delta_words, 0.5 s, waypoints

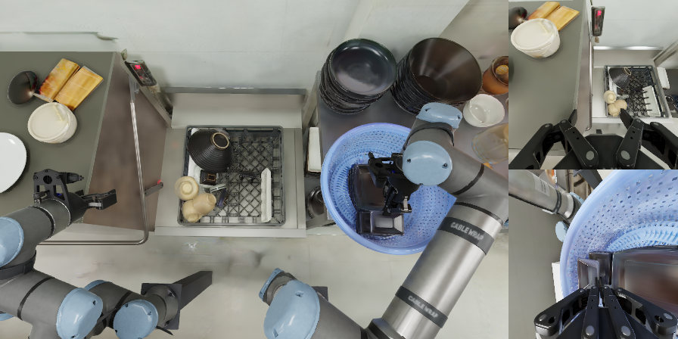R 372 745 96, -3 84 -54, 5 54 84, 5. L -444 709 146, -1 88 47, 100 1 1, 88. Camera 1268, -1 96 29, 100 1 0

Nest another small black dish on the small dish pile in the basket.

R left 6 down 27 near 1 tipright 1 open 14
